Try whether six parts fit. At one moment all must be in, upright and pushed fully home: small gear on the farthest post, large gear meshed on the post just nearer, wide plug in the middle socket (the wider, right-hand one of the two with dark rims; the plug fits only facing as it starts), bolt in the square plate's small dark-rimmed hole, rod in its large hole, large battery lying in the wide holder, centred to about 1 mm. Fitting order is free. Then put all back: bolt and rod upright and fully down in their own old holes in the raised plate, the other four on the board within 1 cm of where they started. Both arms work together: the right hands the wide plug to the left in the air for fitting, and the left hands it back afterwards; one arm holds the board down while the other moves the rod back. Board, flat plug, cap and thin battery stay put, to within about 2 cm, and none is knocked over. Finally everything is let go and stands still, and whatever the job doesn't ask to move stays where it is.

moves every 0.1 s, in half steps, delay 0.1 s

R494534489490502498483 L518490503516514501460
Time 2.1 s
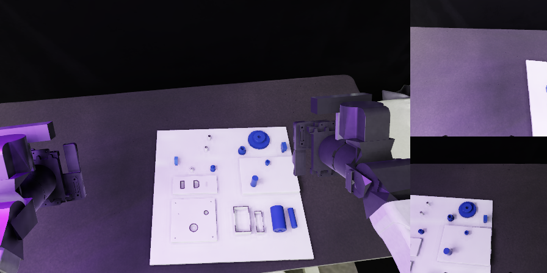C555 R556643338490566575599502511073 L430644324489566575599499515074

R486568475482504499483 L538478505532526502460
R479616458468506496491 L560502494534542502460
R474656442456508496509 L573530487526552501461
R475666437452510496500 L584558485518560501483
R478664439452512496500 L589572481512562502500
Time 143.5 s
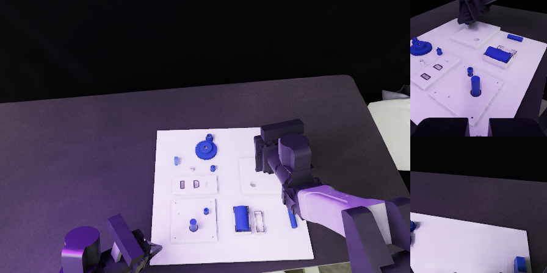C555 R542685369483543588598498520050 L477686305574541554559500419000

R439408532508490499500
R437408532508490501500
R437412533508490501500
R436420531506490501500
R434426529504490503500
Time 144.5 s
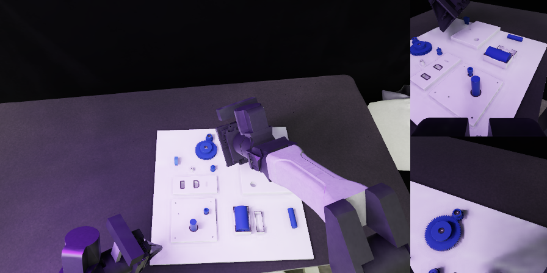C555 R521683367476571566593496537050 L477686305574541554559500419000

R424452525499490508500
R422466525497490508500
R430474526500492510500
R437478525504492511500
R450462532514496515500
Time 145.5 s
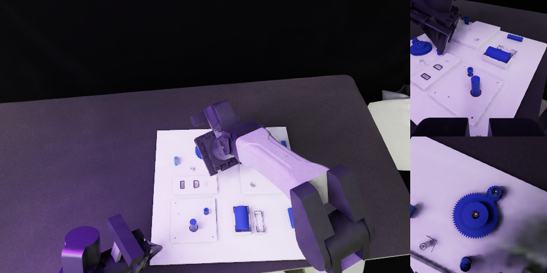C555 R512692360479588543589499545050 L477686305574541554559500419000

R458420566537500523500
R461430558533500520500
R469440549530500515500
R475450540524500512500
R482464533521500510500
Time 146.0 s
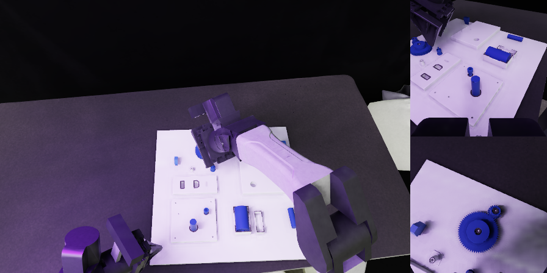C555 R508686365474583550589501545050 L477686305574541554559500419000

R489478527515500507500
R495492517508500503500
R501504506
R504508501
R504508499
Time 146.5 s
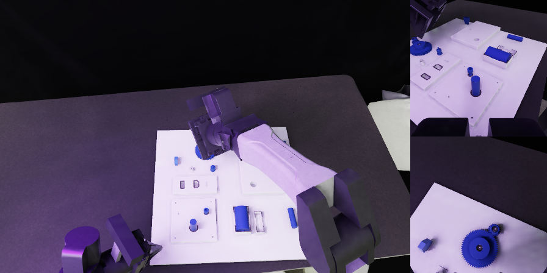C555 R506681369471577557589501545050 L477686305574541554559500419000

R504510499
R505510497
R505508497
R503510496
R503510496
R503508496
R503508496
R494510513500500500500 L501502506504500499500
R487512530504500501500 L502506513509500497500
R483522540 L503520509506500499500
R482534542 L504530503502500498500
R486546532500500498500 L504524503
R489552527498500498500 L503514505502500498500
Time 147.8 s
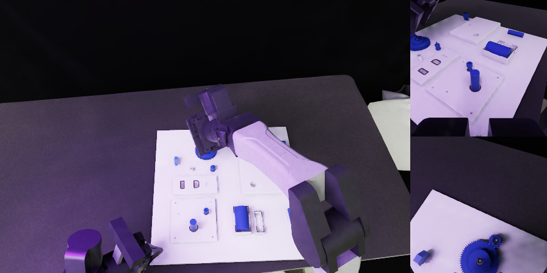C555 R504684373470576557589501545050 L477691304574541553559499419000

R493542519 L503506509
R495532517500500498500 L505504509
R493518517 L503506507
R493512519 L503510505
R495508517 L503508505
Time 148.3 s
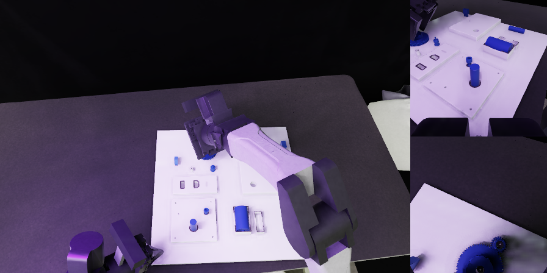C555 R503691375471578555589501545050 L477693304574541553559499419000

R496508513 L503508507
R496508511 L503508507
R498508512 L503508507
R498508510 L503508505
R498508510 L503508505
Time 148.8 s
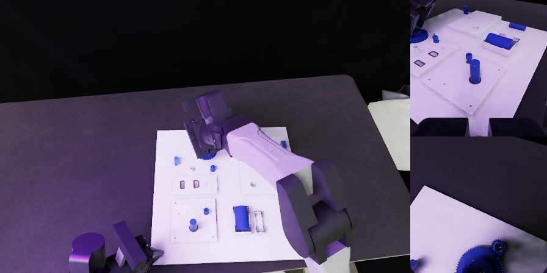C555 R502691375471578556589501545050 L477695305574541553559499419000

R499508508 L502514500
R499504506 L501518496498500500500
R499500504 L501518494
R499496504 L499518492494500501500
L500518490492500501500
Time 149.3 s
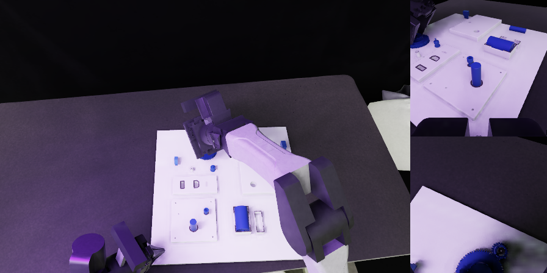C555 R502692376471578556589501546050 L478695306575538554558501419000

L500518490491500503500
L500518490491498503500
L500518490491498503500
L497518491491498503500
L497518491492498501500
L498518489492500501500
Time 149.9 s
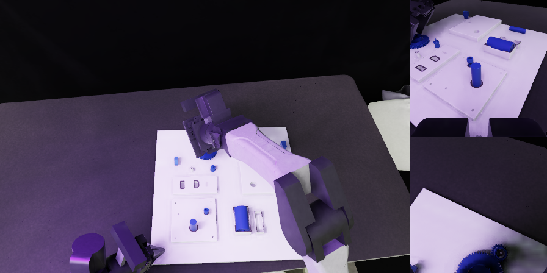C555 R502692377471577556589501546050 L478695306575538554558501419000

L498516489491498503500
L496516489491498503500
L496518489491498503500
L496516489491498503500
R500502498498502500465 L496516489491498503500
R500502498498502500465 L496516489491498503500
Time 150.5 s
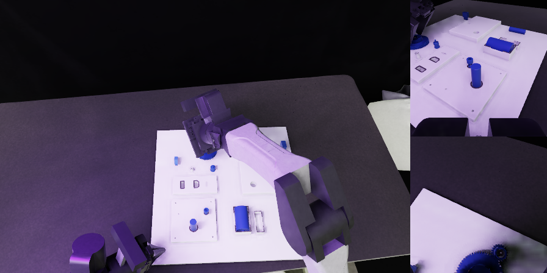C555 R502692377471577556589501546044 L478695306575537554558501418000

R500502498498502500477 L496516489491498503500
R501502496498500500485 L496516489491498503500
R499502496498500502485 L496516489491498503500
R501502496498500502485 L496516489491498503500
L496516489491498503500
R499502496 L496516489491498503500
R499502496 L496516489491498503500
L496516489491498503500
R498498498 L496516489491498503500
R498494498 L496516489491498503500
R496490497 L496516489491498503500
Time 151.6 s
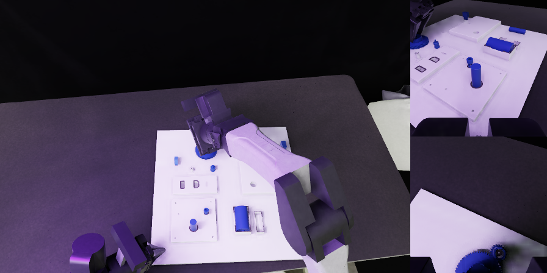C555 R502692377472577557589500545030 L478695306575537554558501418000

R496486499502498500490 L496516489491498503500
R496480501 L496516489491498503500
R497474504 L496516489491498503500
R499466504 L496516489491498503500
R499462504 L496516489491498503500
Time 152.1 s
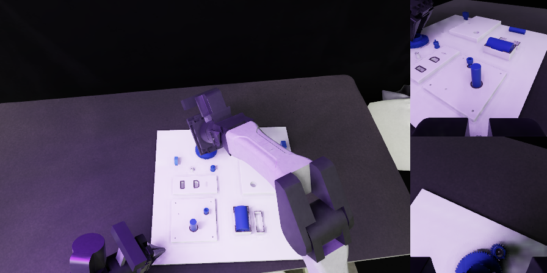C555 R502691377472578556589500545030 L478695306575537554558501418000

R500462502 L496516489491498503500
R502460500 L496516489491498503500
R502458502 L496516489491498503500
R502456502 L496516489491498503500
R500458500 L496516489491498503500
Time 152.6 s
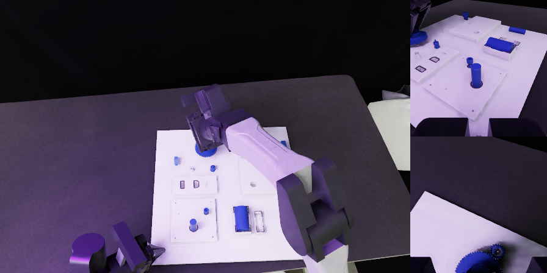C555 R502688377472578555589500545030 L478695306575537554558501418000

R500464502 L496516489491498503500
R500464502506498501490 L496516489491498503500
R499464504506498501490 L496516489491498503500
R499466504506500501490 L496516489491498503500
R499466504506500503490 L496516489491498503500
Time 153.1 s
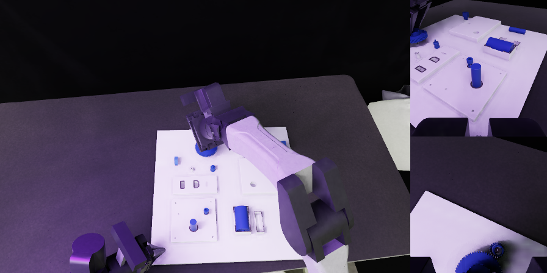C555 R502687376472579554589501545030 L478695306575537554558501418000

R497468504508500503490 L496516489491498503500
R499470504508500503490 L496516489491498503500
R497472504508500503490 L496516489491498503500
R499482504 L496516489491498503500
L496516489491498503500
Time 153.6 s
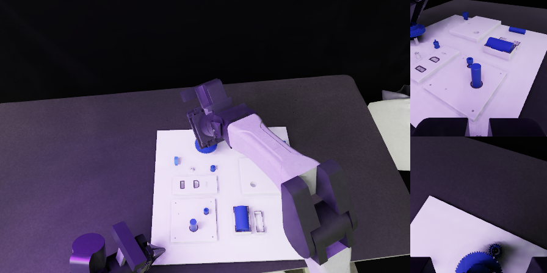C555 R502683377471577557589501545030 L478695306575537554558501418000

R500510502 L496516489491498503500
R500514502 L496516489491498503500
R500514500 L496516489491498503500
R502514500 L496516489491498503500
R502514498 L496516489491498503500
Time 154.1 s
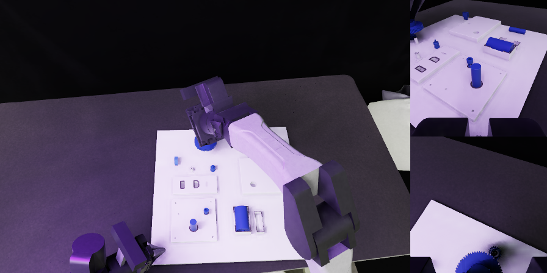C555 R502681377470576558589501545030 L478695306575537554558501418000

R502512498 L496516489491498503500
R500510498 L496516489491498503500
R500510498 L496516489491498503500
R500508500 L496516489491498503500
R500508500 L496516489491498503500
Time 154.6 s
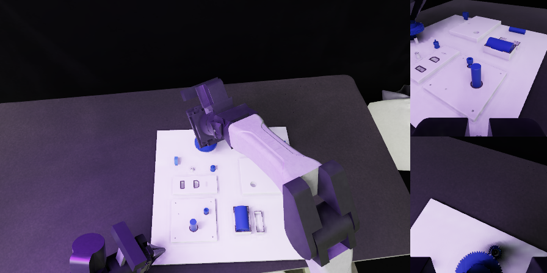C555 R502682377471576558589501545030 L478695306575537554558501418000

R500508500 L496516489491498503500
R531488510502506500490 L496516489491498503500
R559470521508512503490 L496516489491498503500
R603468528507522505490 L496516489491498503500
R638458535509530506490 L496516489491498503500
R647456542511532508490 L496516489491498503500
R638464545513530508490 L496516489491498503500
R601484536513522508490 L496516489491498503500
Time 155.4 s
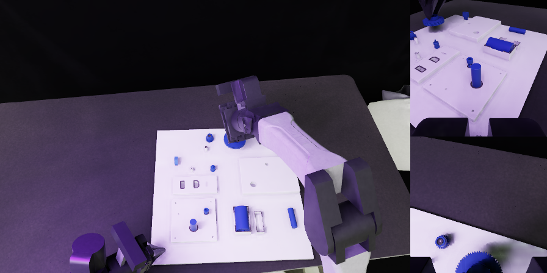C555 R526684382481577561596501529030 L478695306575537554558501418000

R572502527511516506490 L496516489491498503500
R542512516509510506490 L496516489491498503500
R520516512507506505490 L496516489491498503500
R509510508505502505490 L496516489491498503500
R505508505 L496516489491498503500
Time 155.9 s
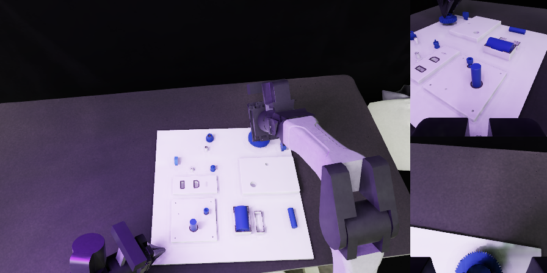C555 R540689385487576564598501518030 L478695306575537554558501418000

R501508504 L496516489491498503500
R502508502 L496516489491498503500
R501508504 L496516489491498503500
R499508504 L496516489491498503500
R499510504 L496516489491498503500
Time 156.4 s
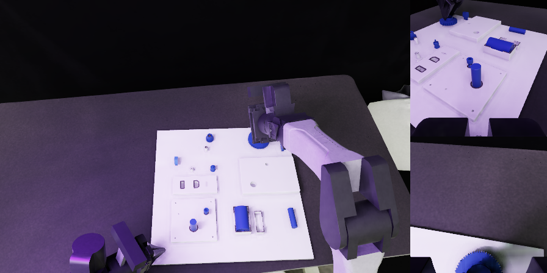C555 R541691385486574565598502519030 L478695306575537554558501418000

R500514502 L496516489491498503500
R500514500 L496516489491498503500
R502512500 L496516489491498503500
R502512498 L496516489491498503500
R500512500 L496516489491498503500
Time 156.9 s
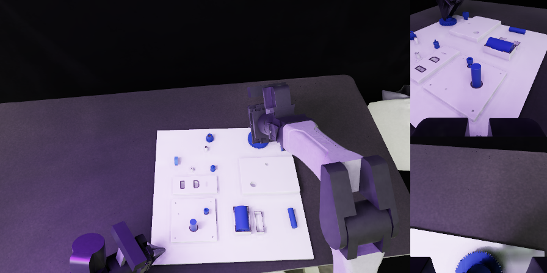C555 R540691386486574566598502519030 L478695306575537554558501418000

R500512498 L496516489491498503500
R500512498 L496516489491498503500
R500510498 L496516489491498503500
R502508498 L496516489491498503500
R502508498 L496516489491498503500
R500508498 L496516489491498503500
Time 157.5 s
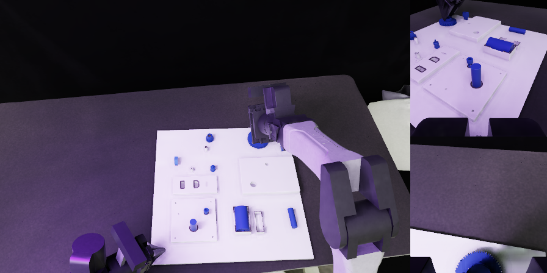C555 R540691386485573566598502519030 L478695306575537554558501418000

R500508498 L496516489491498503500
R500508498 L496516489491498503500
R500508498 L496516489491498503500
R500508498 L496516489491498503500
R500508498 L496516489491498503500
R501508496 L496516489491498503500
R501506496 L496516489491498503500
R501506496 L496516489491498503500
R501506496 L496516489491498503500
R499508496 L496516489491498503500
R497508495 L496516489491498503500
R497508495 L496516489491498503500
R497508495 L496516489491498503500
R499508496 L496516489491498503500
R499508496 L496516489491498503500
R499508496 L496516489491498503500
R499506496 L496516489491498503500
R499506496 L496516489491498503500
R501506496 L496516489491498503500
R501506496 L496516489491498503500
R499506496 L496516489491498503500
R499506496 L496516489491498503500
R499506496 L496516489491498503500
R501506496 L496516489491498503500
R501502496498500500521 L496516489491498503500
R500498498498500500521 L496516489491498503500
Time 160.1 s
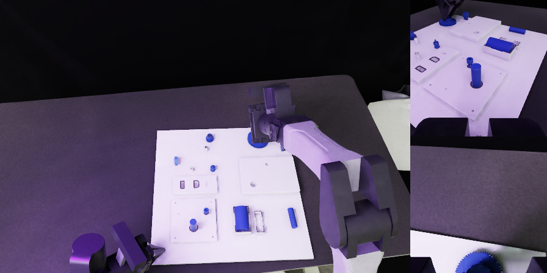C555 R540692386485573567598503518031 L478695306575537554558501418000

R500494500500500500518 L496516489491498503500
R500484500 L496516489491498503500
R500484500 L496516489491498503500
R500484500 L496516489491498503500
R498444502506498501500 L496516489491498503500
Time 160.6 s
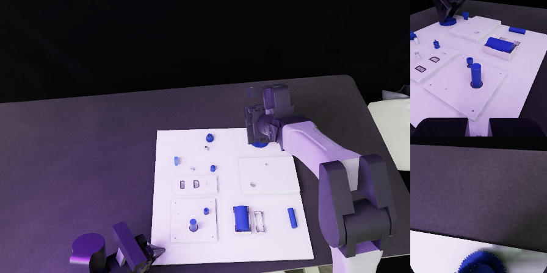C555 R540692386486573566598503518050 L478695306575537554558501418000

R495402503510498502500 L496516489491498503500
R491396503508498501500 L496516489491498503500
R487388506510496502500 L496516489491498503500
R456380506514490500483 L496516489491498503500
R427378499516484501483 L496516489491498503500
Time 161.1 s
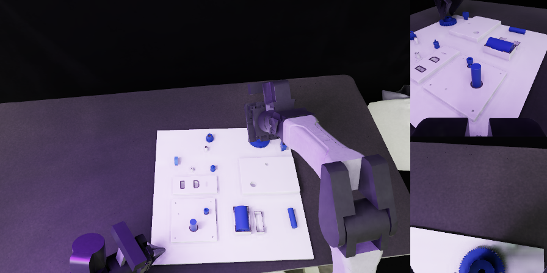C555 R540689385486577563598503518046 L478695306575537554558501418000

R380390491516476501492 L496516489491498503500
R348406485516468501508 L496516489491498503500
R360440485514470500500 L496516489491498503500
R384480488512476500500 L496516489491498503500
R430516496509486497500 L496516489491498503500
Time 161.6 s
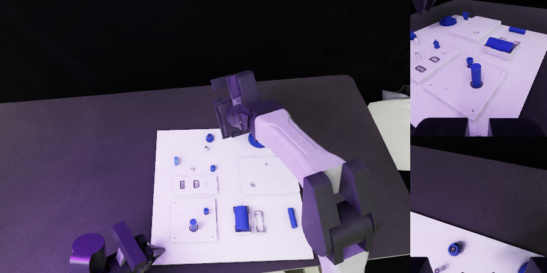C555 R515680381475575561593503536033 L478695306575537554558501418000

R460528507508492499500 L496516489491498503500
R479520513512496500500 L496516489491498503500
R483506513514496500500 L496516489491498503500
R484482520516496503500 L496516489491498503500
R484466523519498505500 L496516489491498503500
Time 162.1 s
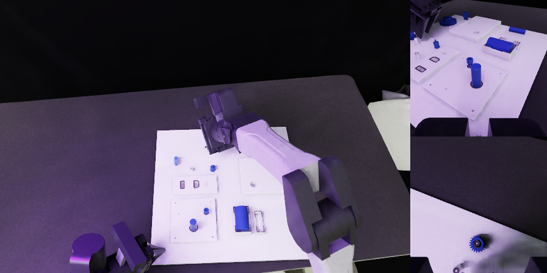C555 R509693377474579555592502540033 L478695306575537554558501418000

R484456523519498505500 L496516489491498503500
R484454523519498505500 L496516489491498503500
R484454520518496503500 L496516489491498503500
R486454520518496503500 L496516489491498503500
R487456516516498503500 L496516489491498503500
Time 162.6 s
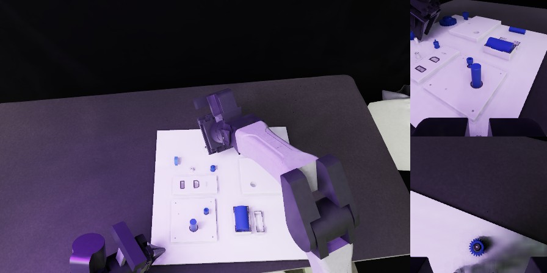C555 R509693379474578557592502540033 L478695306575537554558501418000

R492460513511498504500 L496516489491498503500
R494462509509498504500 L496516489491498503500
R495466505508498503500 L496516489491498503500
R497472504506498503500 L496516489491498503500
R498484502 L496516489491498503500
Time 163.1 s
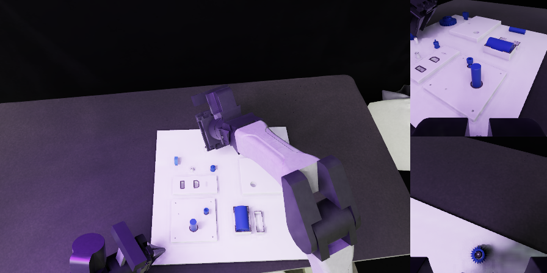C555 R507689381473575561591500541033 L478695306575537554558501418000

L496516489491498503500
R503510496 L496516489491498503500
R503512494 L496516489491498503500
R503512496 L496516489491498503500
R503512496 L496516489491498503500
R503510496 L496516489491498503500
R503512496 L496516489491498503500
R503510496 L496516489491498503500
R503510496 L496516489491498503500
R502510498 L496516489491498503500
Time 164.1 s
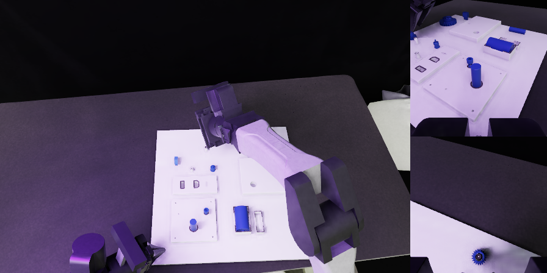C555 R507687381472573562591500541033 L478695306575537554558501418000

R502508498 L496516489491498503500
R502508500 L496516489491498503500
R500506500 L496516489491498503500
R500506500 L496516489491498503500
R500506500 L496516489491498503500
R502506500 L496516489491498503500
R500504500 L496516489491498503500
L496516489491498503500
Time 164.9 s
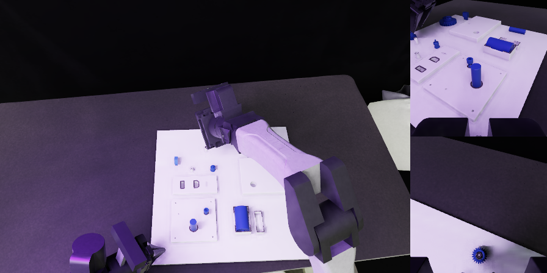C555 R507688380472574561591500541033 L478695306575537554558501418000

L496516489491498503500
L496516489491498503500
R495498519504502503500 L496516489491498503500
R487498536506502503500 L496516489491498503500
R484508542 L496516489491498503500
R485516536502502502500 L496516489491498503500
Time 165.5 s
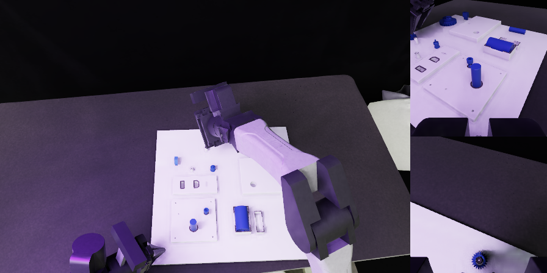C555 R506689383472574561591500541033 L478695306575537554558501418000

R493518519 L496516489491498503500
R496516511498502502500 L496516489491498503500
R497508506 L496516489491498503500
R497502508 L496516489491498503500
R496496509 L496516489491498503500
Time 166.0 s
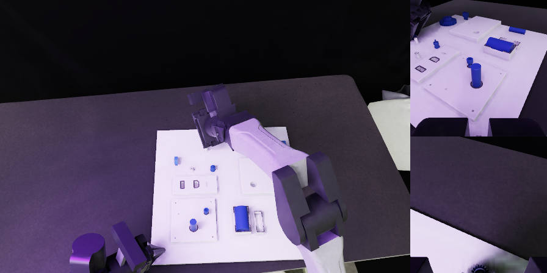C555 R505695385473575560591500541033 L478695306575537554558501418000

R496492509 L496516489491498503500
R496492509 L496516489491498503500
R497492508 L496516489491498503500
R497492508 L496516489491498503500
R497492508 L496516489491498503500
R497492508 L496516489491498503500
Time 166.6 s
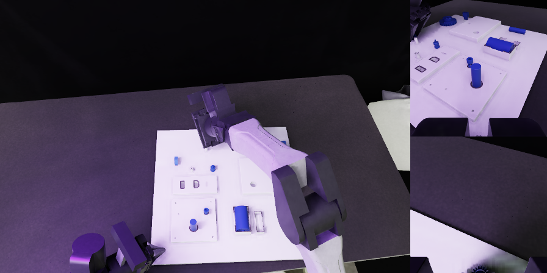C555 R505695385472575560591500541033 L478695306575537554558501418000

R499494506 L496516489491498503500
R499496504 L496516489491498503500
L496516489491498503500
L496516489491498503500
L496516489491498503500
